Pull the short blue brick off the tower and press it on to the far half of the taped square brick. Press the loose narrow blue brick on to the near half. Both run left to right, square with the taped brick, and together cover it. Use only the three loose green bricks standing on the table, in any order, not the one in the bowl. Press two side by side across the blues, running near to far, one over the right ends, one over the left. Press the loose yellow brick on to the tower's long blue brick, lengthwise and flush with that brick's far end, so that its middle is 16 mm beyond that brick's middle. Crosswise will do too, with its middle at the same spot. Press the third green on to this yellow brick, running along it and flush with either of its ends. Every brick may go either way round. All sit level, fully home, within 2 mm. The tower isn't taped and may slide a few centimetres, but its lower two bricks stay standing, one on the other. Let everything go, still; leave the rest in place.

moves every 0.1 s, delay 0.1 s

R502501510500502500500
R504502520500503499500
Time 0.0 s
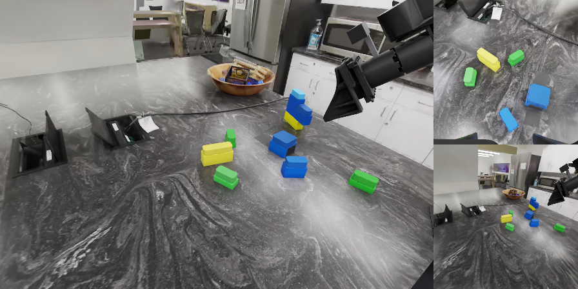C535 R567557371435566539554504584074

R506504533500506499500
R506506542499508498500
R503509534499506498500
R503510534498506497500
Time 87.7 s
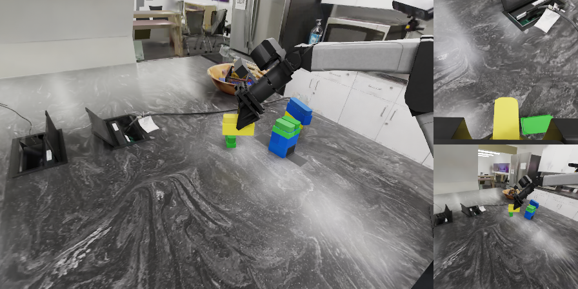C535 R520585401429570502508506600028

R526462531505525505490
R532464533505528505490
R537464538506530505490
R538464540506531505490
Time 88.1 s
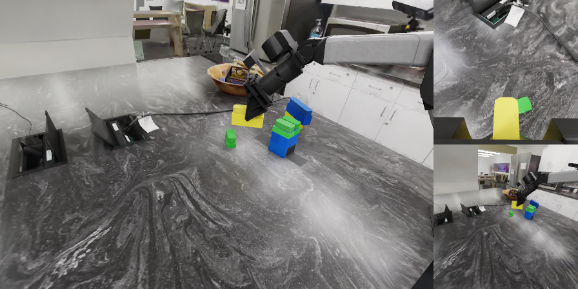C535 R529581409433571520532505594028

R537465540506531505490
R537468538506531505490
R539471536506531504490
R540474536506531504490
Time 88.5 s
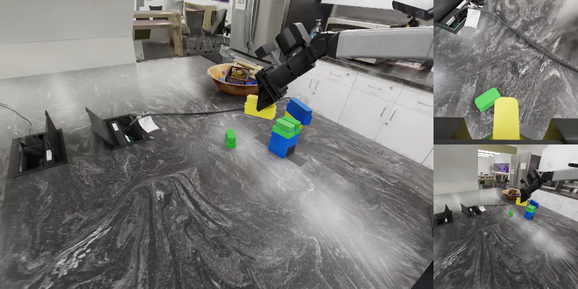C535 R540578419441571538557503582028

R541475537506531504490
R531475528506523505490
R532476528506522505490
R534477529507523505490
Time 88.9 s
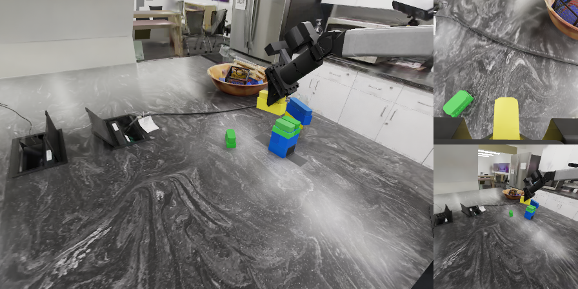C535 R550578427453572551575502567028

R528476524507520504490
R532478527507521504490
R535479529507522504490
R533481528507520504490
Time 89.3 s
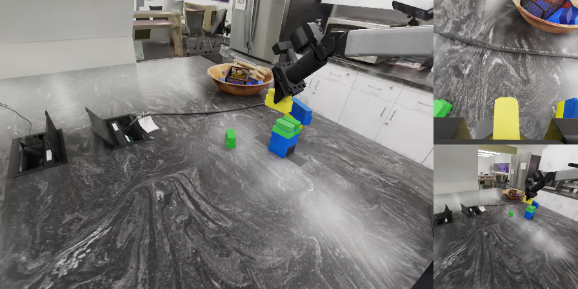C535 R558578433463572559585501552028

R533485528507519504490
R528488525506516504490
R524490521506514503490
R520491518506512503490
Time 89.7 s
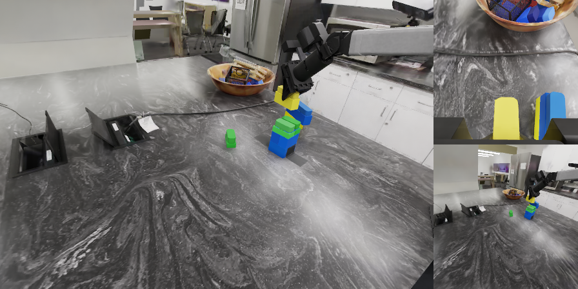C535 R566578440472570565592501539028

R515493514505509502490
R513495512505508502490
R512496511504507502490
R512497512504507502490
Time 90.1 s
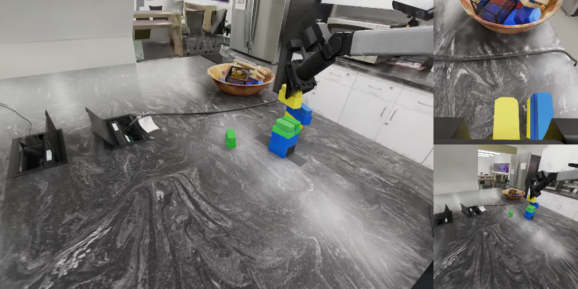C535 R569578442475569567594501535028

R512498512504507502490
R512499512504507501490
R512501511504507501490
R510501510503506501490
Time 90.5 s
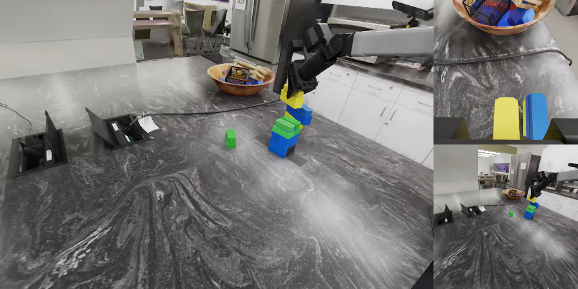C535 R571579444477569569595501531028

R508501508503505501490
R507499507503504501490
R506497507503504501490
R506497506503504501490
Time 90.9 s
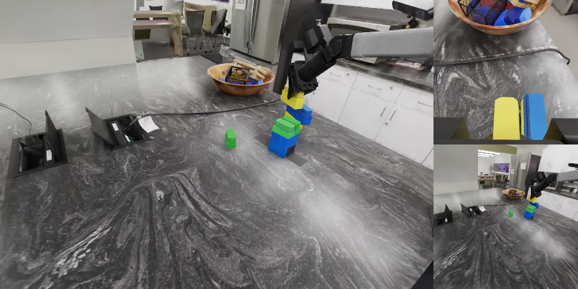C535 R572579445478569569595501530028

R506497506503504501490
R505498505503503501490
R504497504
R502495502
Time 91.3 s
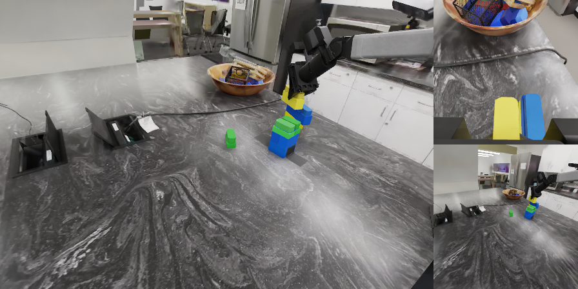C535 R573581446480568570596501527028

R500492501
R499493500
R500494499
R500495499
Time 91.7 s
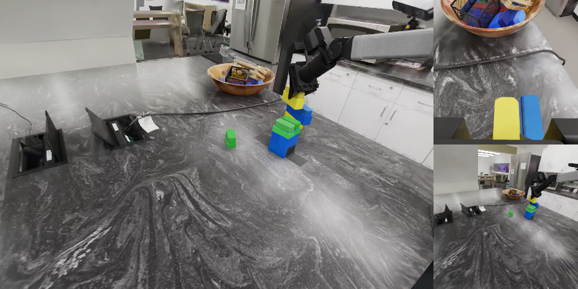C535 R573580447480567571596501526028

R500495499
R500495499
R500495499
R500495499
R500496499
R500497499
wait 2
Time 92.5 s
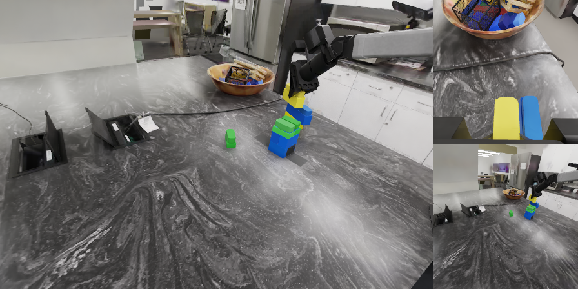C535 R573579447479566572596501527028

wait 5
R504501503
R508501508
R515502513
R520503517500500499490
R520504519
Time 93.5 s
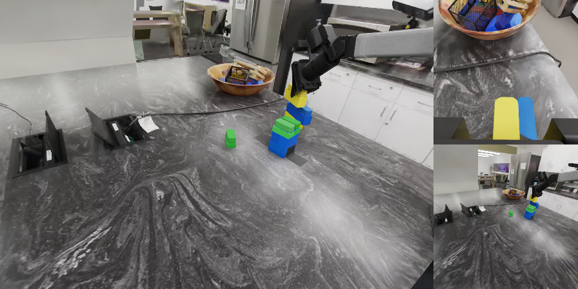C535 R577579448480567572597502525028

R516504519
R509504516
R503505513
R497508510
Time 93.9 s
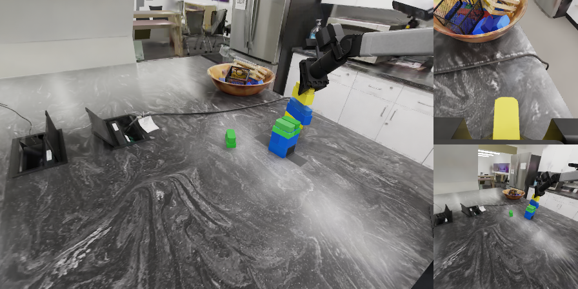C535 R584578452482566573597501524028

R495511508
R494512507
R495513508
R495515507
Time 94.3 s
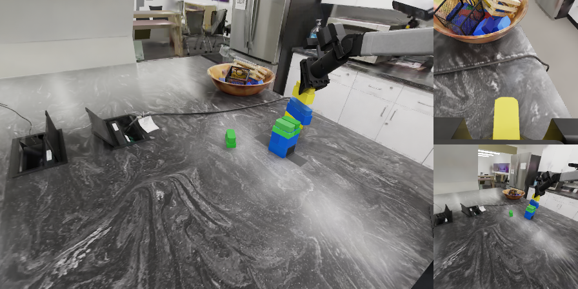C535 R584578453480566573597501525028

R495516507
R496518506
R496520505
R496522505497499498490
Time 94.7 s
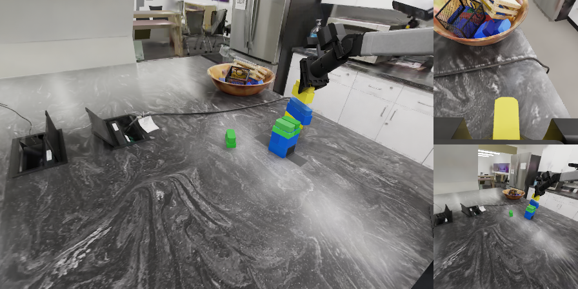C535 R584577454480565574597502525028

R497525504497499498490
R497527504497499498490
R497527504497499498490
R497529504498499498490
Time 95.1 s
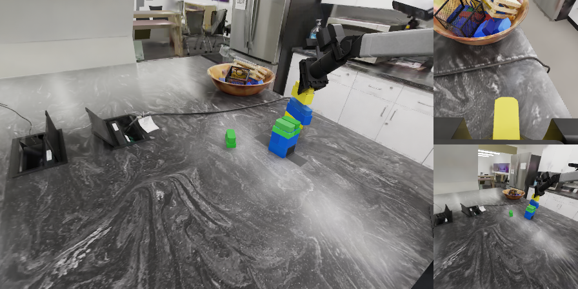C535 R584579454480565573597501525028

R497531504498499498490
R497531503497499498490
R497528503498499498490
R500536497494499497490
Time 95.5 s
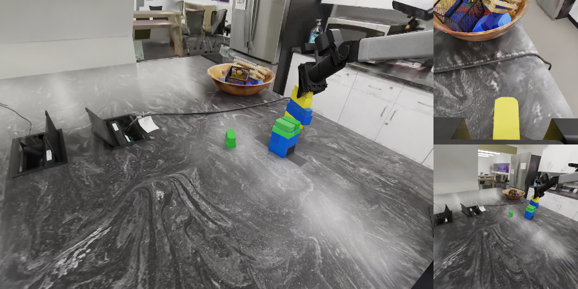C535 R584582454480566573597501525028

R503547490489499495490
R504548487487499494490
R507556481483498492490
R510565473479498490490
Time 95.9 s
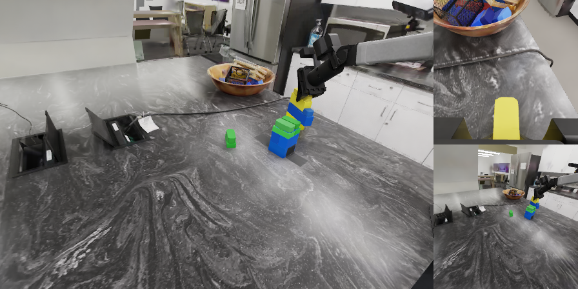C535 R584585453480567572597501525028

R511567471478498490490
R512565472479498490490
R512562472479499490490
R512561471479499490490
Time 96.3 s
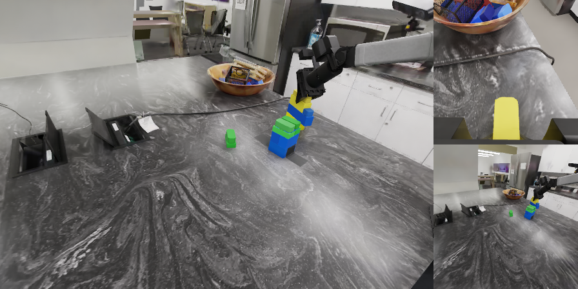C535 R584587453481568571597501526028

R507543483486499493490
R502525494493499496490
R499514500497499498490
R497502506501499500490
R497503505
R497503505
R497503505
R497503505
R497503505
R497503505
R497503505
R497503505
R497503504
